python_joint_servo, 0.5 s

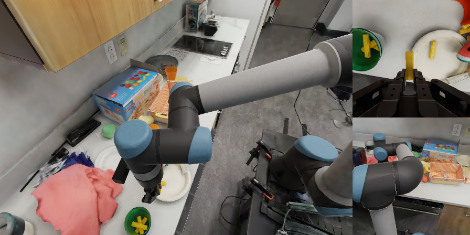R joints -158 -73 95 -107 -89 10, 472 337 129, -8 -2 -100, 20 -98 0, 13. Camera 342 486 685, 26 -62 -74, -92 -39 0
arm.servo_j([-2.761, -1.281, 1.660, -1.865, -1.556, 0.181])
arm.gripper.move(0.013)

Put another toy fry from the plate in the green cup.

arm.servo_j([-2.636, -1.088, 1.380, -1.696, -1.516, 0.315])
arm.gripper.move(0.000)
